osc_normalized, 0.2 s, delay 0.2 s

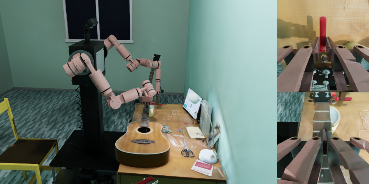R 397 -37 117, -2 65 -76, 100 3 0, 0. L 471 166 61, 1 -15 -99, 3 -99 15, 13. Camera 514 -1777 867, -10 93 -34, 99 10 0

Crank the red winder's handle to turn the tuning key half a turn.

[0.000, 0.000, 0.000, 0.000, 0.000, 0.000, 1.00, -0.002, 0.059, -0.062, 0.000, 0.000, 0.000, 1.00]
